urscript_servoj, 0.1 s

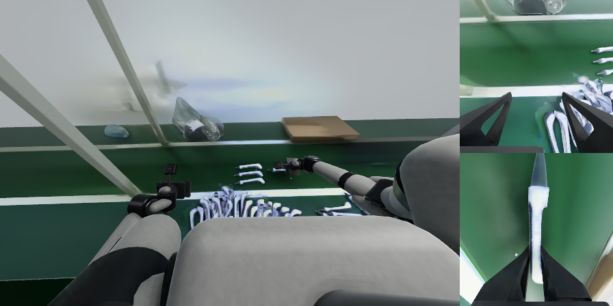R joints -22 39 -36 -71 -35 10 -44, 554 -306 34, 31 3 -95, 95 -3 31, 17. L joints 48 52 33 -149 61 46 20, 381 293 165, 70 1 -71, 1 -100 -1, 89. Torso joints 709. Base. Camera 65 58 701, 70 0 -71, -1 -100 -1
servoj([-0.3803, 0.6818, -0.6209, -1.2479, -0.6032, 0.1764, -0.7602]) # right
rq_move(206) # right
servoj([0.8392, 0.9020, 0.5720, -2.6022, 1.0659, 0.8039, 0.3439]) # left
rq_move(2) # left
set_torso([0.709])
set_base([0.000, 0.000, 0.0000])

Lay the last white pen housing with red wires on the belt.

servoj([-0.3804, 0.6494, -0.6054, -1.1990, -0.6263, 0.1529, -0.7602]) # right
rq_move(219) # right
set_base([0.000, 0.000, 0.0001])
